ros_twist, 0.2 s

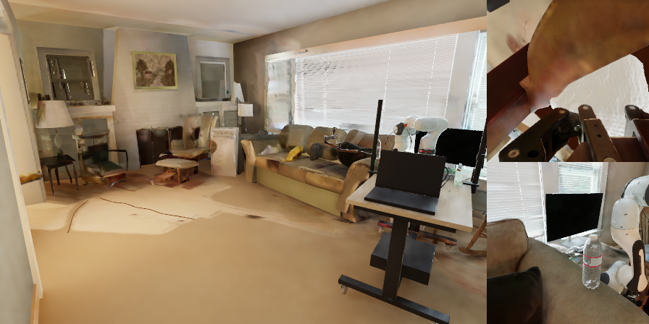R 199 82 -171, -41 -63 -66, 79 12 -60, 24. Camera -2720 -219 770, 77 60 -23, 61 -79 0

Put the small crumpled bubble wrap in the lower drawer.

twist: {linear: {x: -0.001, y: -0.001, z: 0.005}, angular: {x: -0.01, y: 0.01, z: -0.01}}
gripper: {position: 0.050}
